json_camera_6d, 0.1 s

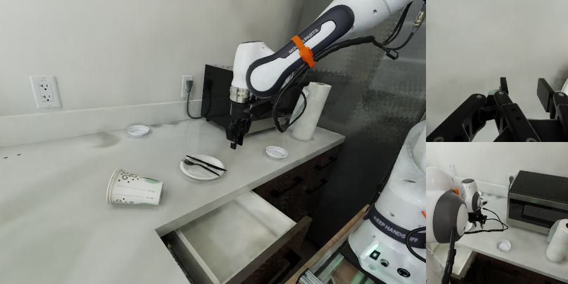R 89 8 772, -6 87 48, -64 33 -69, 40. Camera 396, 11 -90 -42
{"arm": {"position": [0.089, 0.008, 0.772], "rotation": [0.762, 0.354, -0.542, -0.645, 0.335, -0.687], "gripper": 0.040}}

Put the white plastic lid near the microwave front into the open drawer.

{"arm": {"position": [0.138, 0.001, 0.784], "rotation": [0.726, 0.359, -0.587, -0.687, 0.339, -0.643], "gripper": 0.040}}
